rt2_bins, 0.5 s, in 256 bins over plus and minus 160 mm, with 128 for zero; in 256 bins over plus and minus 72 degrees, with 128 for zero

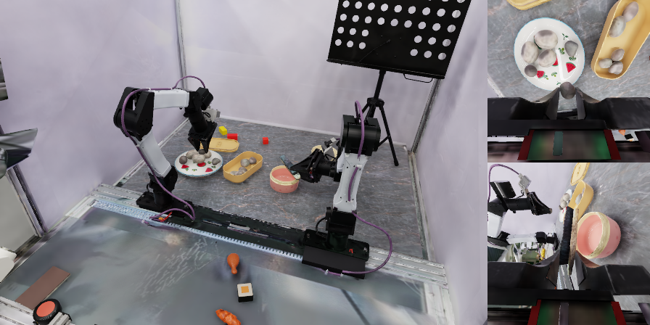R 245 -119 103, 30 94 -18, 32 -28 -91, 32. L 244 255 122, 38 -6 -92, -10 -99 3, 34. Camera -778 -256 817, 79 26 -56, 32 -95 0

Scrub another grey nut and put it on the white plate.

0 128 128 128 128 128 128 255 128 127 128 128 128 127 255
